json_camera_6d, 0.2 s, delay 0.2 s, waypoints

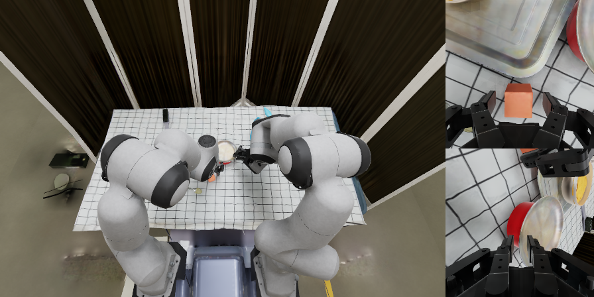R 77 41 1200, -60 8 79, -65 -63 -43, 20. L -60 141 1186, 0 52 85, 93 -31 19, 63. Camera 1114, 0 -52 -85
{"right": {"position": [0.077, 0.041, 1.200], "rotation": [-0.465, 0.773, -0.431, -0.649, -0.629, -0.428], "gripper": 0.020}, "left": {"position": [-0.060, 0.141, 1.186], "rotation": [-0.360, -0.796, 0.486, 0.933, -0.308, 0.186], "gripper": 0.063}}

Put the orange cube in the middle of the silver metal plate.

{"right": {"position": [0.099, 0.042, 1.171], "rotation": [-0.462, 0.776, -0.430, -0.649, -0.626, -0.432], "gripper": 0.020}, "left": {"position": [-0.060, 0.140, 1.184], "rotation": [-0.358, -0.797, 0.486, 0.934, -0.308, 0.184], "gripper": 0.022}}
